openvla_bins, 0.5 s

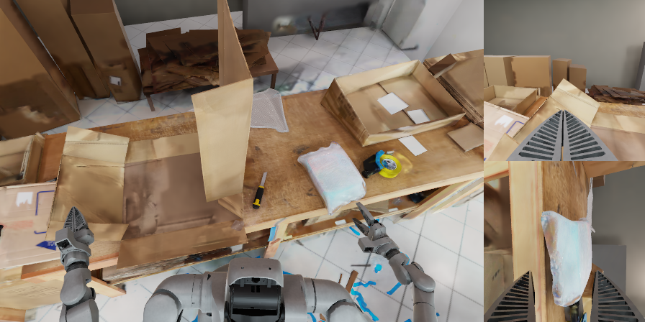R 550 246 1310, -25 -55 80, -6 -82 -58, 95. L -628 186 1030, -42 -63 65, 90 -35 25, 0. Camera 1309, 2 -55 -84

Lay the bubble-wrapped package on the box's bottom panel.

129 125 137 128 128 128 203 135 123 120 128 130 129 0
